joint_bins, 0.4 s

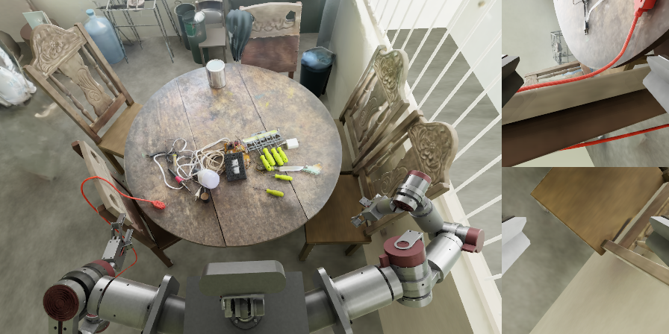R joints 135 -27 -87 -123 83 130 12, 317 -466 152, 31 0 -95, 62 -76 20, 82. L joints 145 100 -86 -124 103 12 -13, 320 469 160, 94 1 -35, -35 0 -94, 82. Camera -112 -18 1276, 51 -1 -86, -5 -100 -1

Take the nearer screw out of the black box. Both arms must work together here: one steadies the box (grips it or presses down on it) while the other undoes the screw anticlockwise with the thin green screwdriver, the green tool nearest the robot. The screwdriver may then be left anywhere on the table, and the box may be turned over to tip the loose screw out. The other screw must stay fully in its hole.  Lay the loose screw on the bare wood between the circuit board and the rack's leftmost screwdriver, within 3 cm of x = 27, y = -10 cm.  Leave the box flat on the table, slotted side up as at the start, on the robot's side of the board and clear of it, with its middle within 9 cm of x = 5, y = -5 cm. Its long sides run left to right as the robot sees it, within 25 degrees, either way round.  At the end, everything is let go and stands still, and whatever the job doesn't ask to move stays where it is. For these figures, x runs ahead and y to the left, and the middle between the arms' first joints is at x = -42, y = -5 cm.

126 125 129 136 130 123 116 253 128 128 128 128 128 128 128 254
